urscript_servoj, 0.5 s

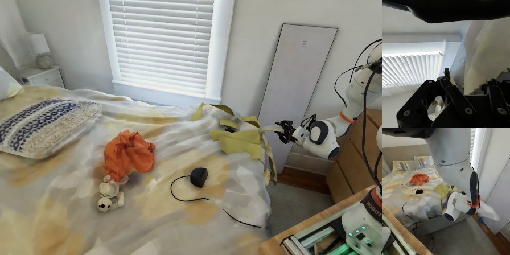R joints -48 59 14 -112 139 117 87, 631 -253 58, 98 0 -20, -20 1 -98, 51. Camera -68 646 712, 75 -35 -56, -40 -91 4
servoj([-0.8461, 1.0258, 0.2421, -1.9562, 2.4176, 2.0401, 1.5111])
rq_move(107)

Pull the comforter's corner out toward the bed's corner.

servoj([-0.8381, 1.0943, 0.2245, -1.8967, 2.3985, 2.0374, 1.5057])
rq_move(216)
